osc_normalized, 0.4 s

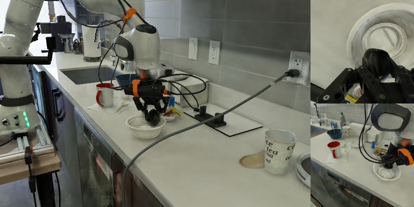R 429 -405 64, 15 13 -98, -69 72 -1, 46. Camera -41 -1238 451, 47 82 -33, 87 -50 0

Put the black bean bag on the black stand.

[0.563, -0.064, 0.191, -0.005, -0.004, -0.782, 0.88]
